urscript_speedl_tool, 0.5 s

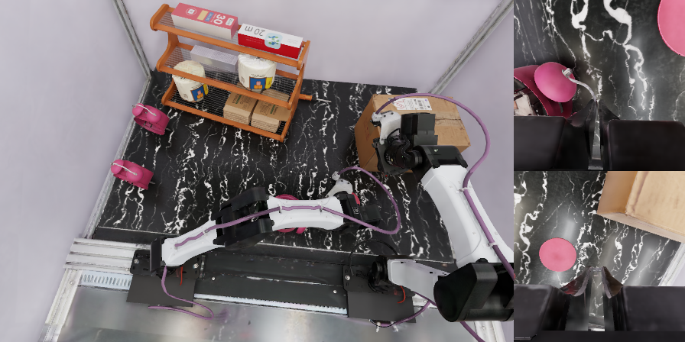R 368 704 381, 0 83 55, 94 -19 27, 10. L 193 852 270, -6 85 52, 93 23 -27, 5. Camera 882, 1 89 45, 100 -1 0

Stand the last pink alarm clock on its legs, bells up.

speedl(in_tool([0.000, 0.000, 0.000, 0.00, 0.00, 0.00]), a=5) # right
rq_move(255) # right
speedl(in_tool([0.072, -0.094, -0.145, -0.45, 0.01, -0.24]), a=5) # left
rq_move(255) # left
